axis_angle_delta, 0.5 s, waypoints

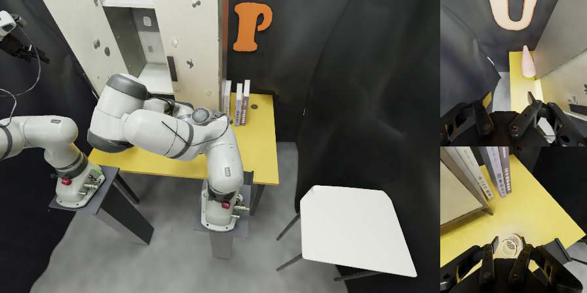R 355 -273 181, 42 -21 -89, -45 -89 -1, 58. L 347 541 585, 48 -2 -88, -1 -100 2, 88. Camera -384 -383 1105, 59 9 -80, 15 -99 0

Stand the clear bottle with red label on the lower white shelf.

right position: 0.1 -0.1 -1.5; rotation: -0.73 -0.62 0.29 0.2; gripper: 5.7
